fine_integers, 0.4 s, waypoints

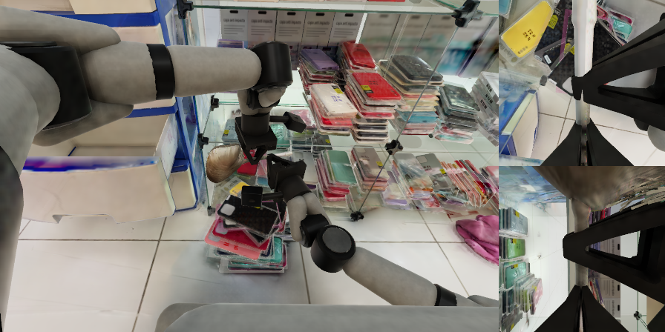R 497 3 320, 92 39 0, 0 0 100, 1. L 490 44 320, -1 0 -100, -96 -28 1, 3. Base. Camera 67 58 713, 72 -1 -70, 1 -100 2
49713,319,32004,9964,14918,14972,147,48952,4409,31999,25086,-18809,-108,337,0,0,0

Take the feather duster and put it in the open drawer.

49486,642,31833,9933,15030,15041,3436,49086,3510,32594,24847,-19012,197,0,-1,0,0
